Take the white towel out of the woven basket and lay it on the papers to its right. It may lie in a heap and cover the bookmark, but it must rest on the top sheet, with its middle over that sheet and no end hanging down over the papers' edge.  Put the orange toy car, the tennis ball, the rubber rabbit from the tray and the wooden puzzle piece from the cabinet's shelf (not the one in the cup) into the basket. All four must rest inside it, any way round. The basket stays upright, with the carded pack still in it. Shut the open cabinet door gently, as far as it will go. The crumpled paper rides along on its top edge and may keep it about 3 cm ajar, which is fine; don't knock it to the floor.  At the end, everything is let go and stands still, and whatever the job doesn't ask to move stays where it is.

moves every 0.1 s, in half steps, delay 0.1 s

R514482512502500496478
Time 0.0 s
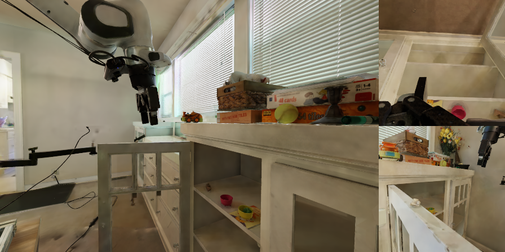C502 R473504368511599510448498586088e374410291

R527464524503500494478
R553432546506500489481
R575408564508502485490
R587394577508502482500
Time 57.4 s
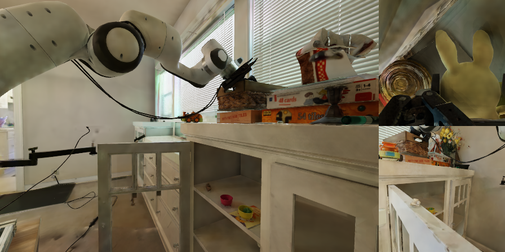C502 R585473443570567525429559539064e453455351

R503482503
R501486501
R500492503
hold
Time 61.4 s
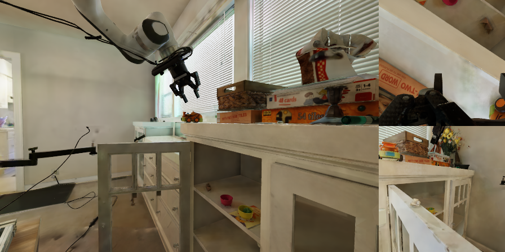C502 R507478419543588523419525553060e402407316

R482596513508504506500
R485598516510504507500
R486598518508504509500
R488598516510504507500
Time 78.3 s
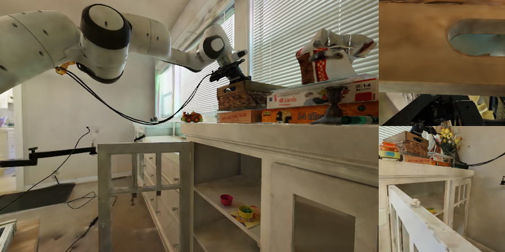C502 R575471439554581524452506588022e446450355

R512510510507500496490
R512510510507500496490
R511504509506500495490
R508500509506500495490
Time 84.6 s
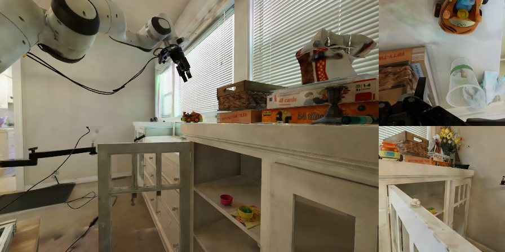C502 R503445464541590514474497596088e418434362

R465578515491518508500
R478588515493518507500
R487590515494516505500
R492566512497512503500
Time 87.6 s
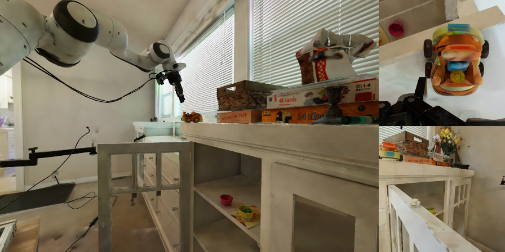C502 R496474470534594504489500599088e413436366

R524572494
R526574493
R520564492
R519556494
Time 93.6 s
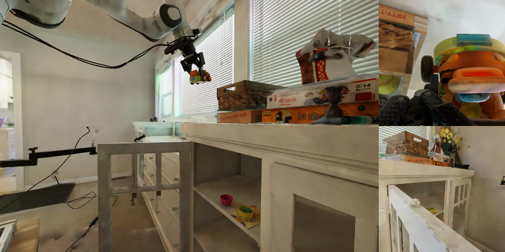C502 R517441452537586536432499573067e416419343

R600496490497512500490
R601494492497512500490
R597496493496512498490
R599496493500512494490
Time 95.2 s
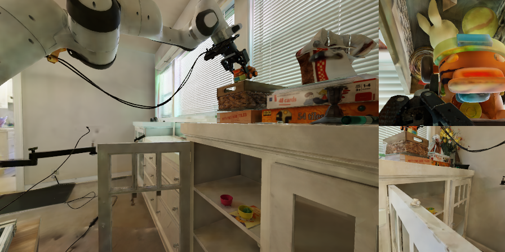C502 R570445439558574535450498587067e443442351

R496586496489504518490
R489580494489504521490
R485568492491504519490
R489548494494504514490e513518502
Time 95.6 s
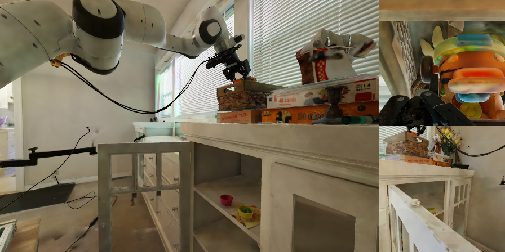C502 R570455439553579530451500587067e444444352

R490540495495502513490
R490538495495502510490
R493536493495504510490
R495536491494504508490e507510502
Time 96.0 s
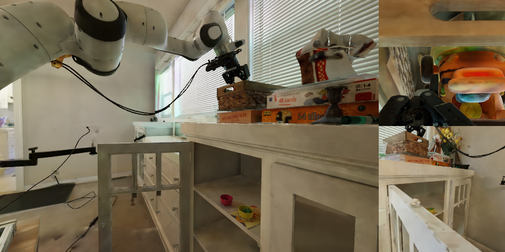C502 R569461439550582529451499587067e445445353

R493536493494504508490
R493536490494504508490
R493536490493504510490
R493532490494504508490
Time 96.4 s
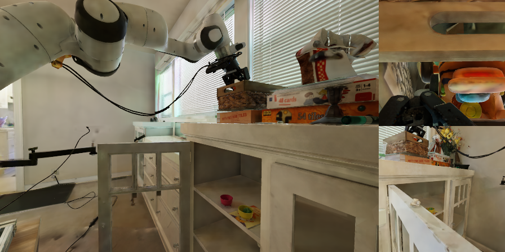C502 R569464439548583528451499587067e445446353

R493526490495504507490e504508502
R495518491494504505490
R495516491496504504490e504506502
R496512493496504504490
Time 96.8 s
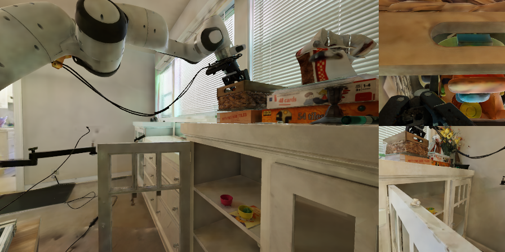C502 R569466438547584528451499587067e445446353

R496512493496504504490
R496512493496504504490
R497510494
R499506496
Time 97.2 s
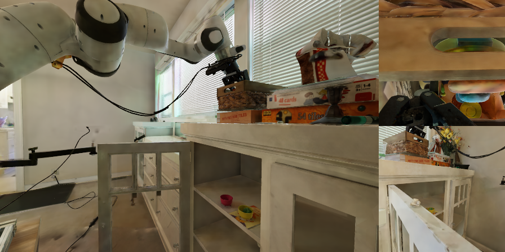C502 R568467438546585527451499587067e445446353

hold
hold
hold
hold
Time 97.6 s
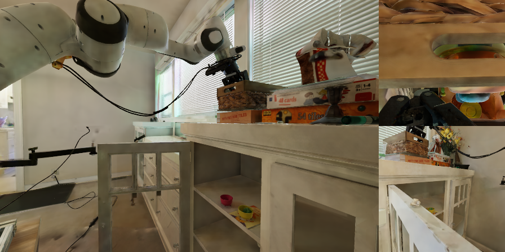C502 R568467437546585525452500588067e445446353

hold
hold
hold
hold
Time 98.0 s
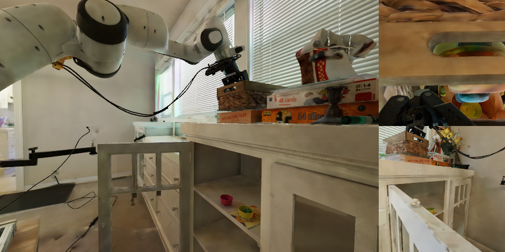C502 R568467438546585525453500588067e445447354

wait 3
R500500500500498500514
R500500500500498500512
R500500500500498500512
R500502500500498500507
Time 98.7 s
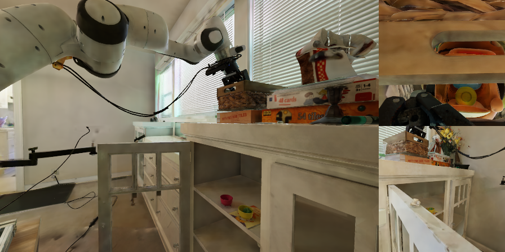C502 R568467437547585525453500588079e445447353

hold
R500504500
R500504500
R500504500
R499504501
hold
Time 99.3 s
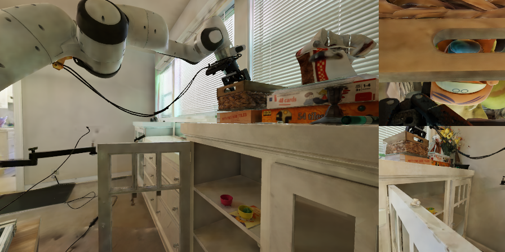C502 R568467437547585525452500588079e445447353

hold
R490474498
R483446494
R471416486503500500500
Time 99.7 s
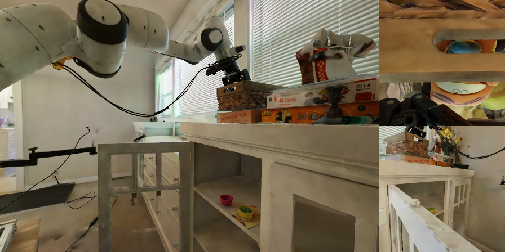C502 R568466437546585525452501588079e445447353

R465396480e482464484
R449384471
R439376463e466440477
R419404474501510504460
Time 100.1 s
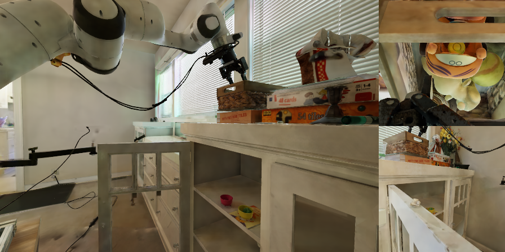C502 R564452435547584526451500587079e444443352

R403434489500516506460
R398466498498520507460
R392500509498524510460
R393520511498528510460
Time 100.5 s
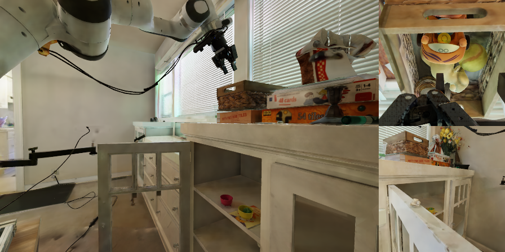C502 R553440435549584524456500590052e436434350

R400528510500528508460
R403532513503528506462
R405530514504528504471
R407530514504528504481
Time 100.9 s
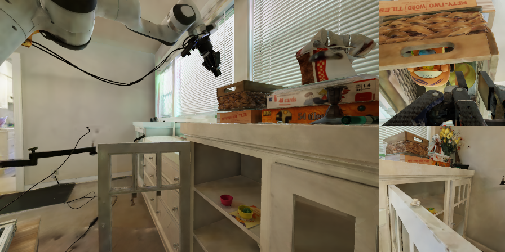C502 R537444440548586515468501595010e424427350

R406528516506528503490
R407528517506528503500
R407526517506528503500
R409528519504528502500
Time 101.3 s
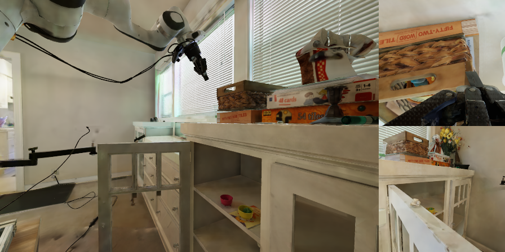C502 R523448444549587510480500598000e416423350

R407530517503530503500
R410532514501530504500
R410534514501530504500
R414536516503530503500
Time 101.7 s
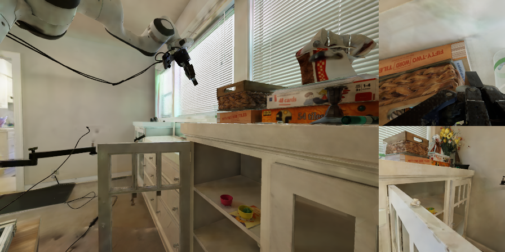C502 R510453450548588504493499600000e411422351

R417536516501530501500
R420540516501530501500
R423544519501532501500
R428546522500532500500
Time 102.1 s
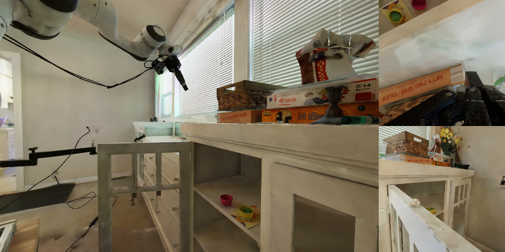C502 R498459454546589499505498600000e407422353

R432550527500532500500
R434554531499532499500
R438552533499530499500
R439552537501530499500
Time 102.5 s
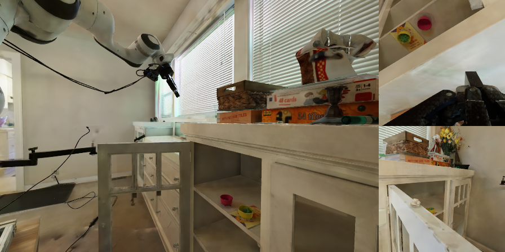C502 R488467457544589493517499599000e404424356

R440554541501532499500
R440556541503532500500
R439560545503530503500
R438562548503530503500
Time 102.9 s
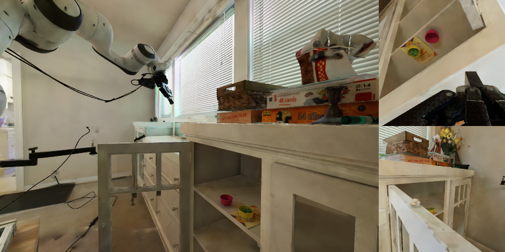C502 R479477463543589486531500595000e402429362

R440562547503530503500
R440564550503530503500
R440566550503530503500
R441564548504528502500
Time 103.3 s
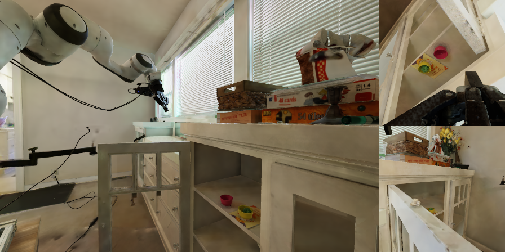C502 R471486468540590481541501591000e401436369

R447570546504526502500
R451576542504526502500e514568544
R456578538503524503500
R466582531503522503500
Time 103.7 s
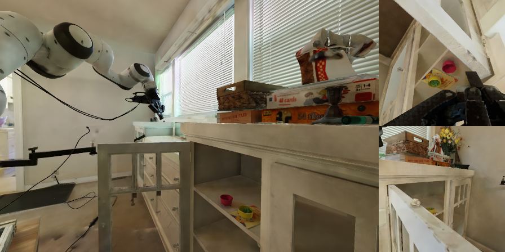C502 R462499474537590477552501586000e400445375

R476584524504518502500
R478586520504516502500
R479590516506512503500
R485594514508510503500
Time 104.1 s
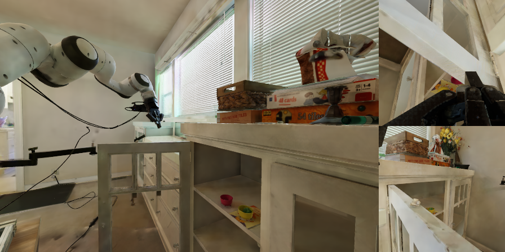C502 R460512475536589473557502582000e401450379

R488596508508508503500
R489592502507506502500
R486582499506506503500
R483568499506506503500
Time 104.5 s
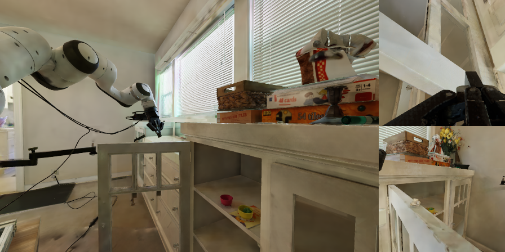C502 R460525476536589473558502582000e400452380

R484556501506504503500
R486544502508504503500
R487536504508504503500
R484526504508506503500
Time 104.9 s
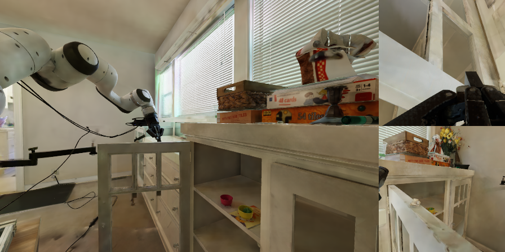C502 R460532475536589473557502582000e399453380

R484520504506506503500
R484520504506506503500
R484522506507504502500
R486526505507504502500
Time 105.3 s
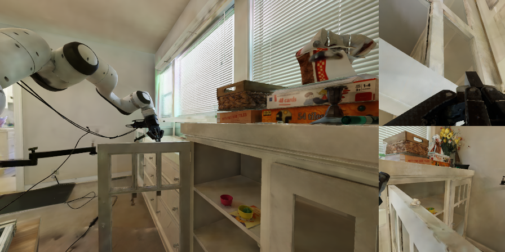C502 R460535475536589473558502582000e399453380

R486526505507504502500
R486520505507506502500
R487514507507506502500
R487508507507506502500
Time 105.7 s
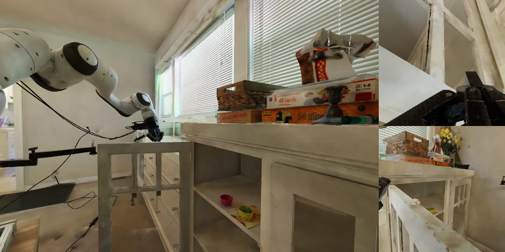C502 R460537474536589473558502582000e399453380

R488506508507504502500
R488506508507504502500
R487506507507504502500
R488504505506504503500
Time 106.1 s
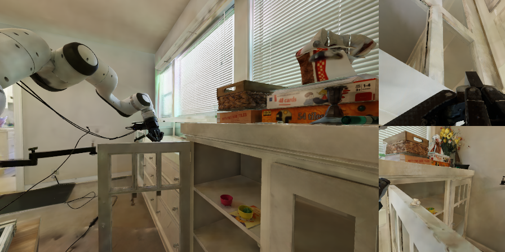C502 R460538475536590473558501581000e399453380

R490502501
R494498500
R497496497
R497494497
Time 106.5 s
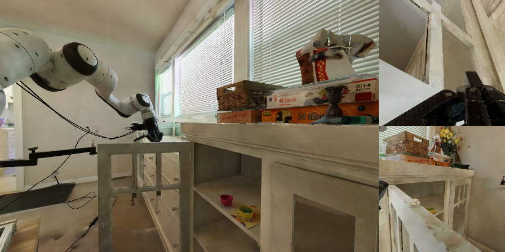C502 R459539476535590475559500581000e398453380

R497494497
R497496497
hold
hold
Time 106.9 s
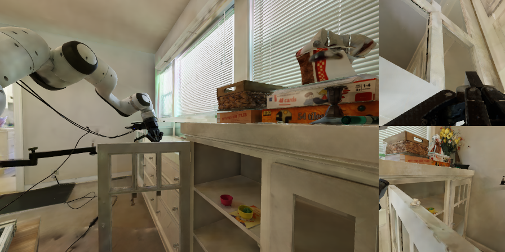C502 R458538475534591475559500580000e398452380

hold
hold
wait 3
R507500480
R512502459500498500500
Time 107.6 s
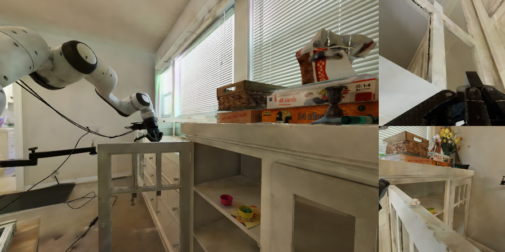C502 R458538475534591475559500580000e398451379

R517500438499494499500
R519496423497488497500
R519490414495480494500
R518488410495476494500
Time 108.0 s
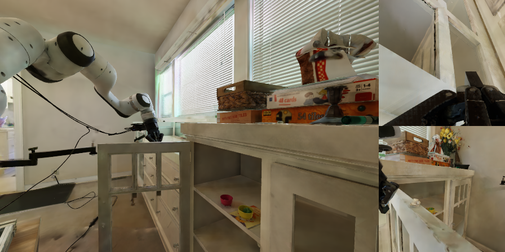C502 R460540468534591477557499582000e397444375

R524488402495470494500
R535492384492466494500
R544494376489466494500
R554494375490464493500
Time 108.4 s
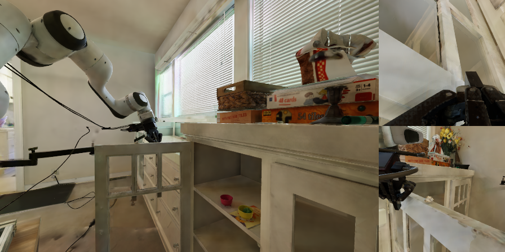C502 R462539461539590482546498588000e395435368

R562496381492464494500
R563494391492464494500
R568492402495462494500
R576490411495462494500
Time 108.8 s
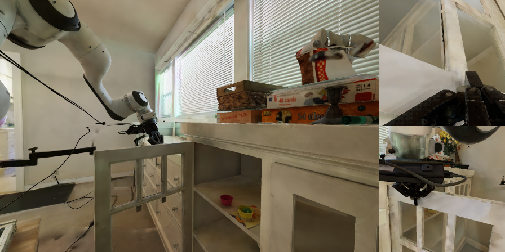C502 R470540446545588486531499595000e397425359

R578488423496462493500
R588486433496462493500
R596486442498462491500
R600484449498464491500
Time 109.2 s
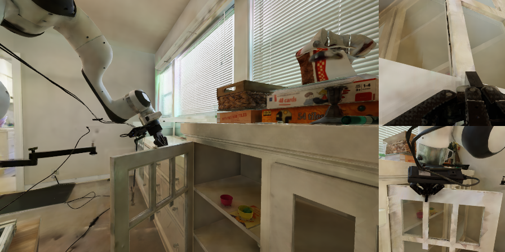C502 R480541435548587494514499599000e400420352

R608484458496464490500
R615484465496464490500
R617484471495464488500
R624484481495464488500
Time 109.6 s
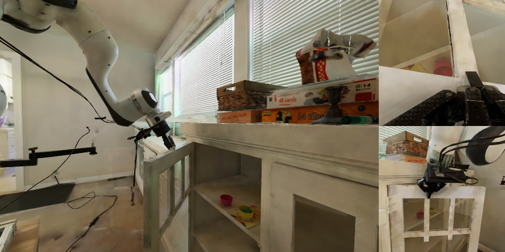C502 R491541429550586503497498600000e405419348

R626486490496464487500
R623488498496466487500
R600494503495474488500
R591498514495480488500
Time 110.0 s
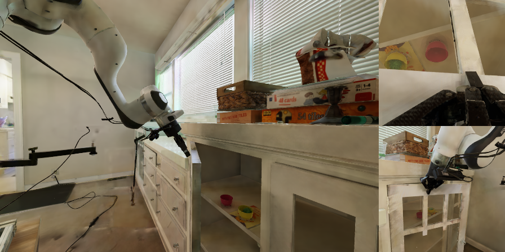C502 R504539426551585513481496598000e410420347

R581498523493482490500
R575500529493484490500
R572500526495486491500
R570500523495488491500
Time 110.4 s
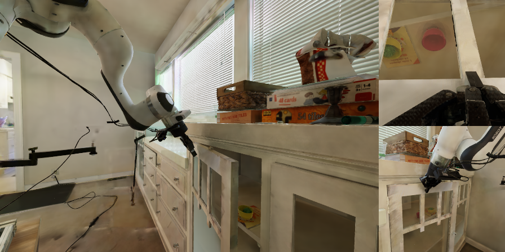C502 R511539427552584516474497596000e415421348

R564502520496490493500
R560502518496492493500
R559502517496492493500
R556502517495492494500
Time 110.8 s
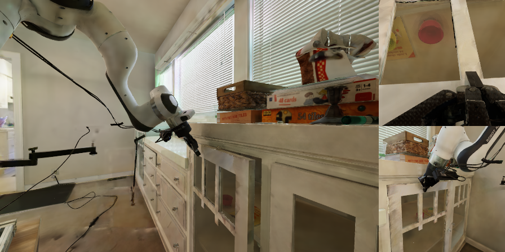C502 R516539428552583519470497595000e417423349

R555502515495492494500
R550502514495494494500
R543502512495496494500
R539502510496496496500
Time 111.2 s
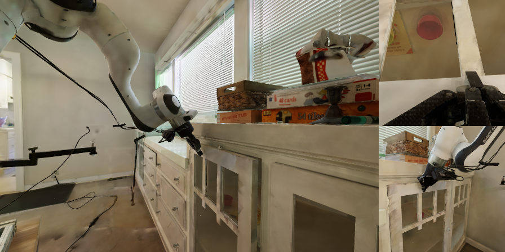C502 R518539429552583520468498595000e419424349

R536502510496496496500
R536502510496498496500
R538502509497498494500
R532502508497498494500
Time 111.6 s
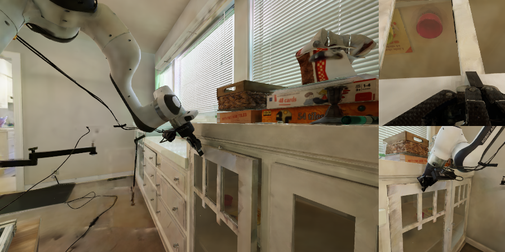C502 R519539429552583520467498594000e420424350

R524502508
R514500506
R510498502
R510496502
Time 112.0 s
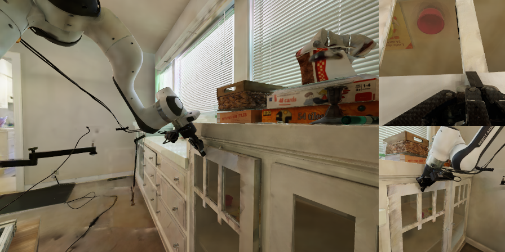C502 R521540430553583519466500594000e420426351

R510494502
R510494502
R510494502
R510494502
R510494502
R510494502
R510494502
R510494502
R489490491
R467486482
R446468471501500499540
R425454460500502500540
R406422448500502503540
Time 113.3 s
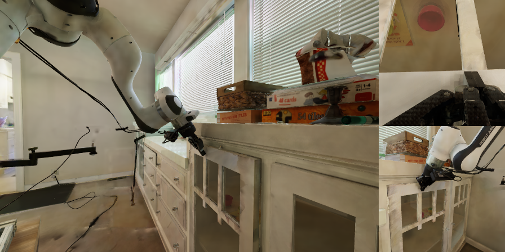C502 R521538430555581519465501594007e418424351

R394392440501502504540
R409412439500504506540
R408400435500504508540
R408394432500504508540
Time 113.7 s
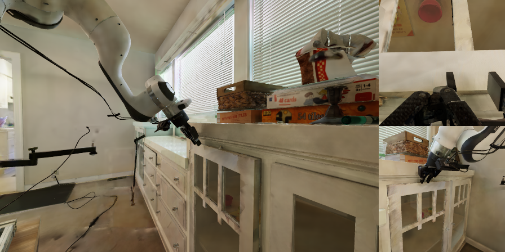C502 R513525428556580521464501593042e412417341

R422422441498504507540
R434452452498504507532
R448488458498504507524
R459510464498504507515
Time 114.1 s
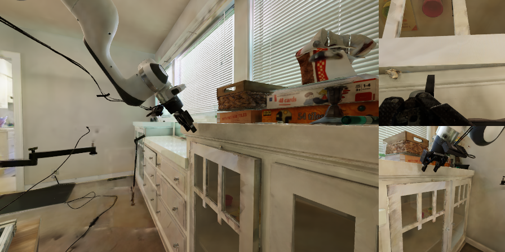C502 R507511425556581521465500594078e409411328

R466518469497502506506
R469516472497502506500
R473508476
R479500484
